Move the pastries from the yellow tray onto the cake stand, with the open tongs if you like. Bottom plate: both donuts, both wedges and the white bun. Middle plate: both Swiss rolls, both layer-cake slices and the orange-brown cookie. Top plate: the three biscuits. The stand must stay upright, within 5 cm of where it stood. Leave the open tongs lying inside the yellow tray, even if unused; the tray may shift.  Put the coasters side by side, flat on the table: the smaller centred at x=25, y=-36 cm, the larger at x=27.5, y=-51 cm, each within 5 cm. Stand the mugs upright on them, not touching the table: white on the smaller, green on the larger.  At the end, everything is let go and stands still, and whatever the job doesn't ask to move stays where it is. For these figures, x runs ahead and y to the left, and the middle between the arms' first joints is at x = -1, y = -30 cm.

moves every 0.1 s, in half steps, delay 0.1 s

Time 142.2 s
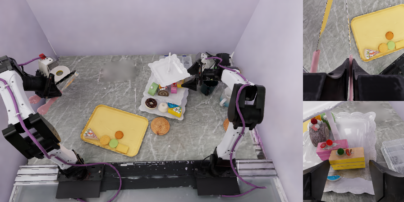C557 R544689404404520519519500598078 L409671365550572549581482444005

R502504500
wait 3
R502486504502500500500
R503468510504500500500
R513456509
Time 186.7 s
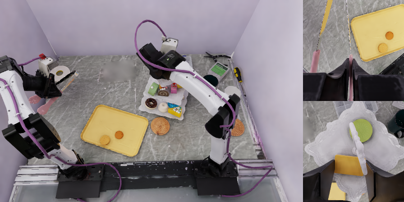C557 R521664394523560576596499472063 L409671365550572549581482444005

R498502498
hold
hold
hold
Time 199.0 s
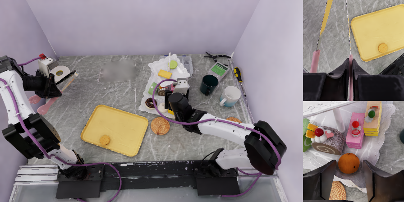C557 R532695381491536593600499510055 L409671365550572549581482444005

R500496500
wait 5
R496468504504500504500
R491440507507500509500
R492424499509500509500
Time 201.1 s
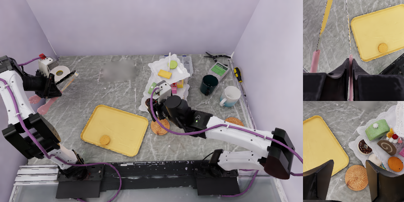C557 R505682359440540569575498566065 L409671365550572549581482444005

R339520428502392496500
R343522427502392496500
R349528421502392494500
R353532419505392492500
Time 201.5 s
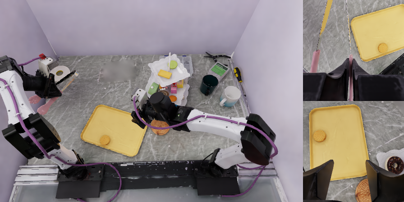C557 R484691352419548534537498593065 L409671365550572549581482444005

R360536416505392492500
R368546414505390490500
R378556413505390486500
R398566415505398484500
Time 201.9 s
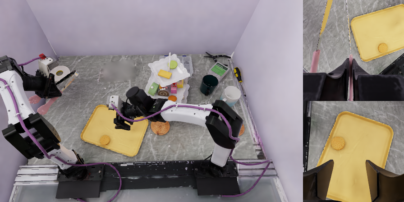C557 R462697346414552496492494600065 L409671365550572549581482444005

R414572414503404484500
R446576418501420486500
R469578428499436486500
R500578442495456488500
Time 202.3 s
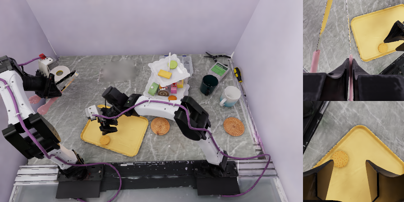C557 R445709339426558465451490587065 L409671365550572549581482444005

R513572453493472489500
R517546461490480493500
R513524463490486495500
R511518465490488497500
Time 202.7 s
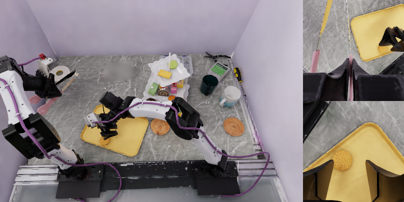C557 R445716338431561460445491583065 L409671365550572549581482444005

R513518465488490495500
R513518465488490495500
R510516467488490495500
R510514469490490495500
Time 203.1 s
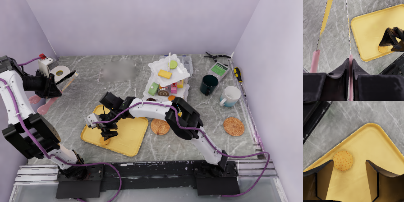C557 R445716337431560459444492582065 L409671365550572549581482444005

R508514474492492495500
R507512482494496496500
R507508490
R506504498
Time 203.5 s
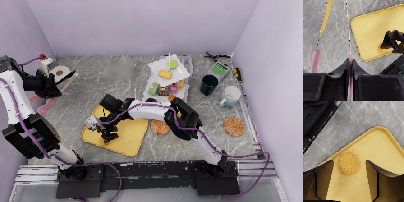C557 R446718333434559454440495580065 L409671365550572549581482444005

hold
R500498504
R500498504
R500498504
R500498504
R500498504
R500498504
R500498504
R500498504
R500498504
R500498504
R500498504
R500498504
R500498504
R500516506500500498500
R499536508500502496500
R497548508
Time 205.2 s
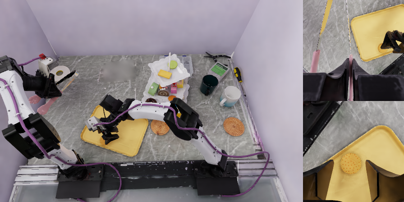C557 R446719333434559454440496580065 L409671365550572549581482444005

R495558510498502494500
R495554508
R495546508500500496500
R493524510
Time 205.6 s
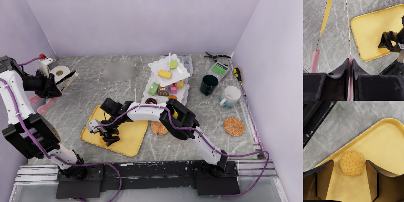C557 R447726333437561452440500580065 L409671365550572549581482444005

R491512509
R491504509
R489500509
R489500509
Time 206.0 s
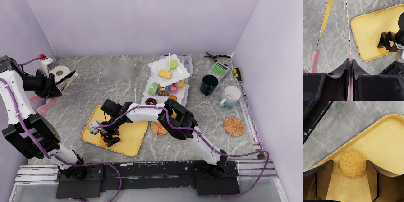C557 R448729333438562452440502580065 L409671365550572549581482444005

R489500509
R489500509
R491498509
R493498508
R496498506
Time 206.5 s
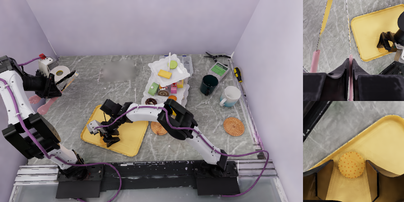C557 R447729333437561452440501580065 L409671365550572549581482444005

R498498504
R498498504
hold
hold
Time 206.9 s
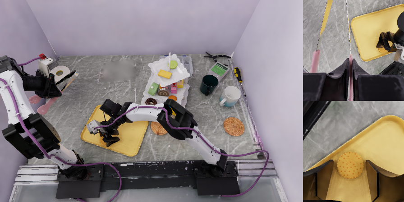C557 R446729333437562453440500580065 L409671365550572549581482444005

hold
hold
hold
R500498498498500500460
R500498498498500500460
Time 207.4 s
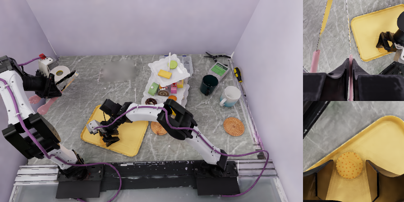C557 R446729334437562453440499580059 L409671365550572549581482444005

R500500498498500500460
R502500498498500500460
R500500498498500500460
R500500498498500500460
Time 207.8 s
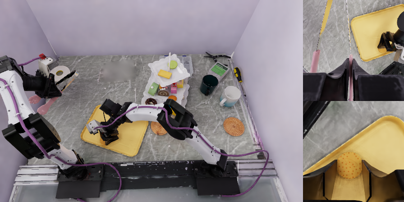C557 R446729334437562453440499580048 L409671365550572549581482444005

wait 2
R494450504502500504490
R487400509503500508490
R507356513503502508490
R531326512503504508490
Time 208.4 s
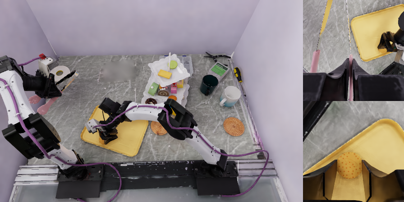C557 R445725334436561453440498580048 L409671365550572549581482444005

R581326512500506500490
R611334512498506498490
R628346511498506496490
R638368508495504492490
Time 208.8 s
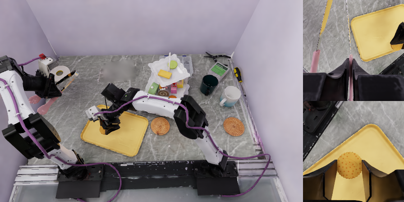C557 R454698340432560458445494583048 L409671365550572549581482444005

R640382502495504492490
R640386502492506493490
R644380504496510498490
R646372506496512500490
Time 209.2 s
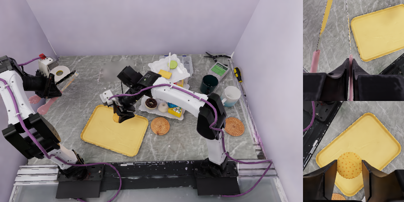C557 R470682345431561463449495586048 L409671365550572549581482444005

R650380505496516502490
R650392503494520500490
R654406503494524500490
R654414505494528498490
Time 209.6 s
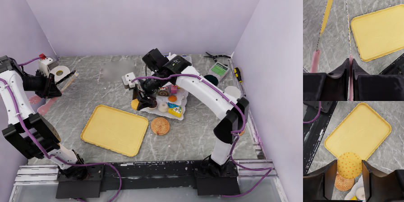C557 R491665351426561473461494592048 L409671365550572549581482444005

R654420511494532500490
R651426515492536499490
R649438523492542501490
R644448528492546501490
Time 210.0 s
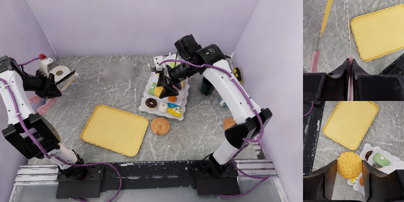C557 R514653360422561490483494598048 L409671365550572549581482444005

R637466546490552501490
R630476563490556501490
R612492582490560501490
R597508597488562503490
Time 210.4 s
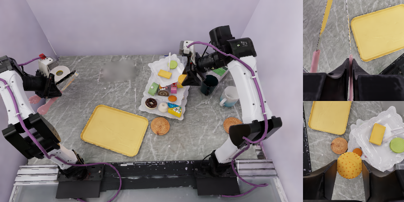C557 R540647374423561518518494598048 L409671365550572549581482444005

R546530591488552503490
R504540588492540501490
R469540564496524500490
R456536549498514500490
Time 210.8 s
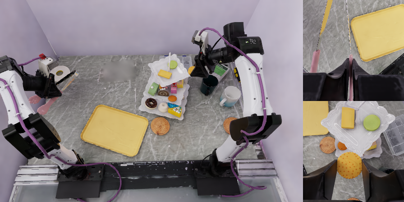C557 R545651386427561531539499592048 L409671365550572549581482444005

R466526534500508500490
R480518521500506500490
R493514512498506498490
R496514506
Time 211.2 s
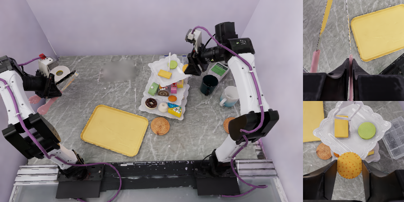C557 R541652389427560533541499591048 L409671365550572549581482444005

R496516502
R494514502
R482524505498502498490
R471532508500500500490
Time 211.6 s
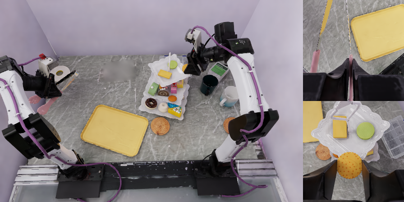C557 R541653390428561534542499591048 L409671365550572549581482444005

R463544515
R462540521
R470528524508502501490
R476522522508504501490
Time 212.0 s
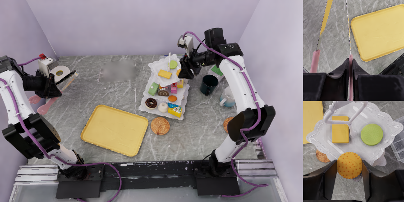C557 R535662391429563531541502591048 L409671365550572549581482444005

R487506517508504501490
R495502510506502500490
hold
hold
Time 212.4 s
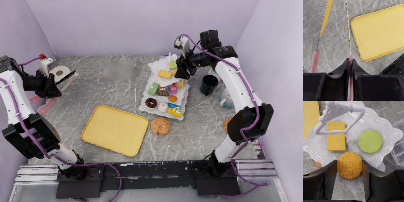C557 R533665393429562533542500591048 L409671365550572549581482444005

hold
hold
R502498498500500500514
R502498496500500500514
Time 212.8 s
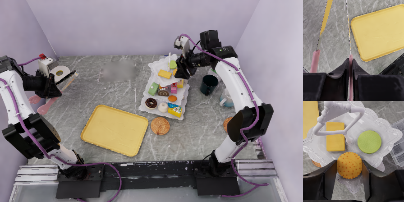C557 R533665394429561533542500591048 L409671365550572549581482444005

R502498496500500500513
R502498496
R502500498
R502500498
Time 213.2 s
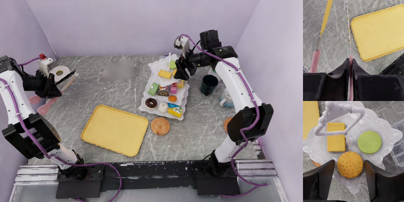C557 R533664394428561533542500591060 L409671365550572549581482444005

R502500498
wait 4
R502482500502500500500 L525518488502512504496
R502464500504500502500 L548538475501524510496
R513436493509502509500 L585566458501542514496
R523408488517502517500 L606580453505558520496
R556408468517500521500 L614590452508566525496
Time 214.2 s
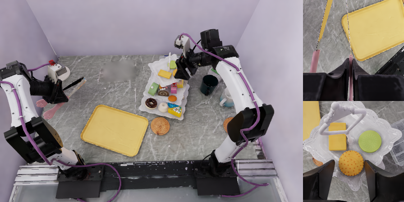C557 R533662393429561534542499591060 L418677360555573541574481435005

R586414448512498525500 L612598454512570527496
R611456438509512519493 L607602458514568527496
R621502432503524508493 L605604461516566525496
R615558434492538499491 L603602465518564525496
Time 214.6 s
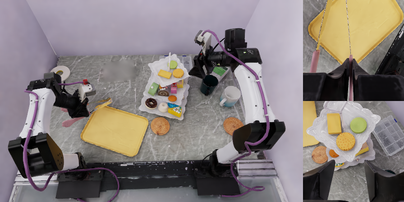C557 R550653388429554545552496585057 L439692349561577519545486412005

R610582446486548495500 L602602469520564524496
R611598460483556491500 L590612476519554519496
R622604473481564487500 L577622485517544517496
R632602479481570487500 L544618505515522511496
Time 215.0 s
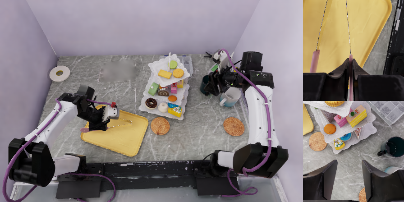C557 R567666375443560556571502570050 L456709339557582499509492401005

R636602480481572487500 L521606522514506507496
R640602478479572488500 L504584534514496503496
R640602476479572490500 L501566536514494503496
R644604476476570494500 L503542538514496501496
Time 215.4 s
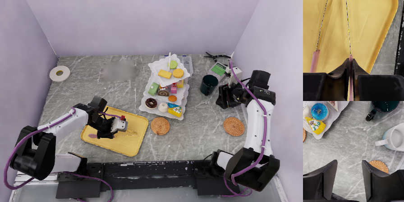C557 R587684368469572562591505540050 L460724337554584495501493400005

R644610474474570496500 L503526540514496501496
R646610472474570498500 L502514532512496501496
R646612470476568500500 L499512520508496503496
R634608475480562501500 L495510512504496502496
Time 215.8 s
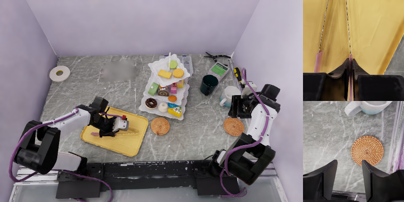C557 R607702361491582556600508504050 L461727341555583499501498400005

R624602483486554499500 L493510508
R590590502492538497500 L494512504
R565578517498524496500 L494512504
R540558529504512494500 L494510504500496504528
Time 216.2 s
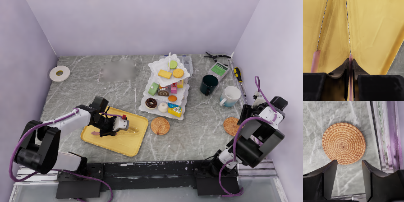C557 R622719356502588547597510477050 L462727342555583500502499400005

R530546532506506494500 L494508502500496504528
R522528528506504494500 L494506498498498502524
R516514523506502494500 L496504498
R511506519506500496500
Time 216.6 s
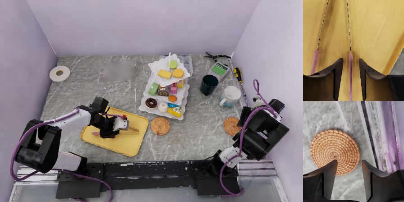C557 R625726357505588547596508474050 L461729342554584501503500400032

R507504515
R505504514
R503504512
R501504510
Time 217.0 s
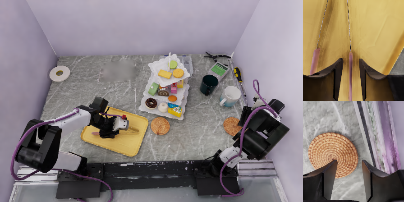C557 R626726358507587548596507473050 L461729342554584501504499400032

R499504508
R500500506
R500498506
R500498504
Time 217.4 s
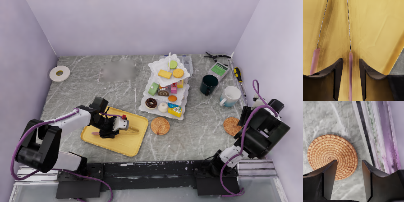C557 R626727359507587548596507474050 L461729342554584501504499400032

R500496504
R500496504
R500496504
R500496502
R500496502
hold
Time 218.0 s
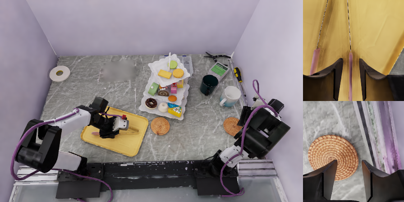C557 R626727359506587549596508474050 L461729342554584501504499400032

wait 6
R498510500
R494524498
R492536497
R492548493
R489546489
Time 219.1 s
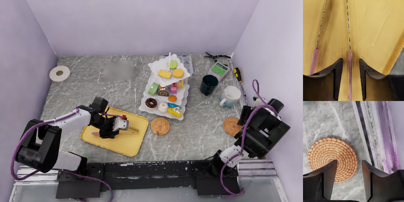C557 R627728360507586550596507474050 L461729342554584501503499400032

R493536491
R482518497
R466516496496498500500
R436516499490494501500
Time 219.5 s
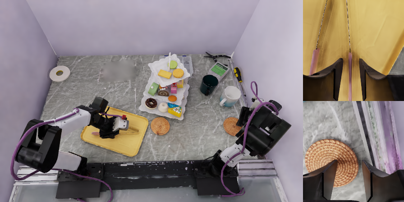C557 R626730361507586551596507475050 L461729342554584501503499400032

R416518498486494503500
R404522495484496503500
R405524487482500503500
R433524477482506501500
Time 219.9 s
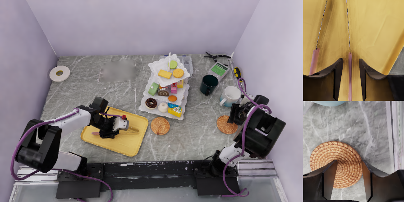C557 R614730366502587550598508483050 L461729342554584501503499400032

R435522477482508501500
R433522477480510501500
R442524474482508501500
R439520486484508499500
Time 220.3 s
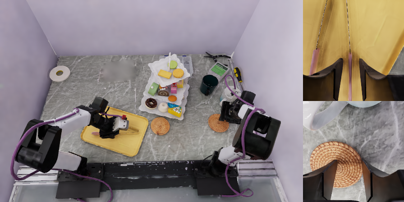C557 R602730368500588547599508485050 L461729342554584501503499400032

R446516496486512497500
R452514497486510497500
R442514496486510499500
R442518496484512497500
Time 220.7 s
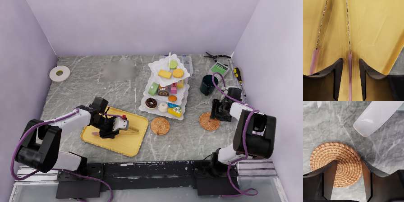C557 R592730371498589545599509486050 L461729342554584501503499400032

R454520493484512497500
R448520494484510495500
R455522491486512495500
R455520489486512493500
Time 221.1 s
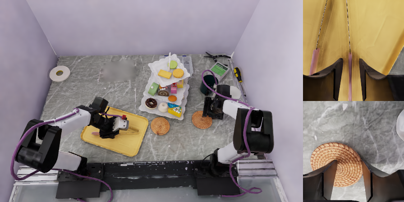C557 R580730374497590543598510486050 L461729342554584501503499400032

R461520487486510495500
R473522486486512493500
R481522485486512493500
R485520483489510491500
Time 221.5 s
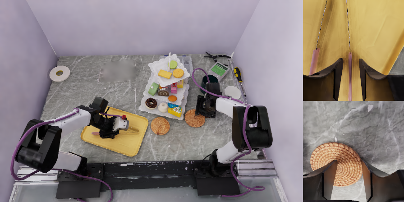C557 R573730375497591542598510485050 L461729342554584501503499400032

R493522479489508491500
R499522480489508491500
R501522482489506491500
R499522482489506491500
